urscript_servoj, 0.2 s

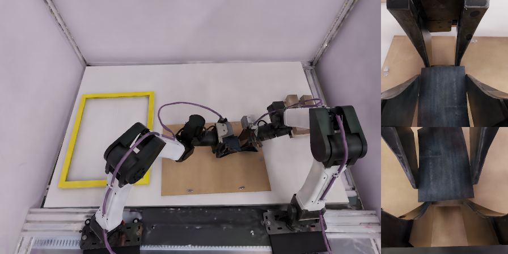R joints 0 109 54 -35 -63 -90, 297 -172 26, 0 89 -46, 100 0 0, 38. L joints -45 127 63 47 41 14, 294 -142 54, 4 -98 -22, -100 -3 -4, 65. Camera -98 30 856, 51 -1 -86, -7 -100 -3
servoj([-0.0026, 1.9070, 0.9508, -0.6155, -1.0989, -1.5706]) # right
rq_move(142) # right
servoj([-0.7937, 2.2103, 1.0937, 0.8172, 0.7188, 0.2364]) # left
rq_move(65) # left

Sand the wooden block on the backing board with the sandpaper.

servoj([0.0095, 1.9061, 0.9548, -0.6240, -1.0782, -1.5625]) # right
rq_move(255) # right
servoj([-0.7455, 2.2052, 1.0216, 0.8085, 0.7883, 0.2645]) # left
rq_move(186) # left
